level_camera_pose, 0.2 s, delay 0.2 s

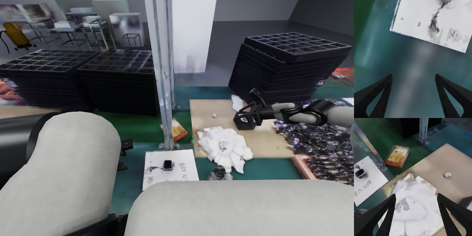R 292 416 422, -65 60 47, 61 4 79, 71. L -255 576 271, 36 92 13, 38 -2 -93, 73. Base. Camera 651, 0 72 70, 100 1 0
R573604355435560547561504579071 L436644318536592513538498407073 B500500500

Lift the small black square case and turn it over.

R563599347424550542549502587072 L425645318533593516545499411074
